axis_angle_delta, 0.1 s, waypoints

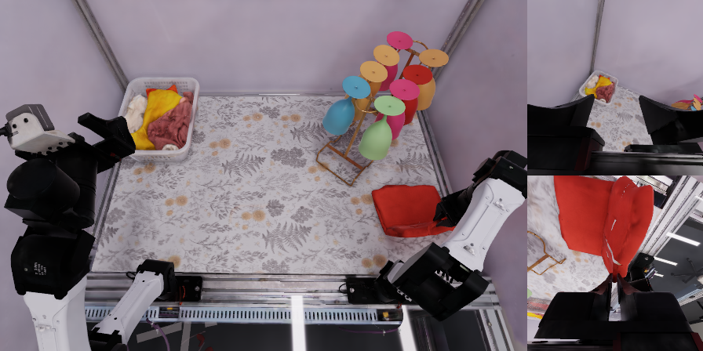R 141 -423 184, 10 -15 -98, -95 -32 -5, 9. L 192 328 488, 98 22 1, 20 -92 33, 91. Camera -163 9 936, 50 2 -86, 1 -100 -2

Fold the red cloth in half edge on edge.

right position: 8.2 2.4 0.7; rotation: 0.40 -0.73 -0.55 5.7; gripper: 0.0
left position: 0.0 0.0 0.0
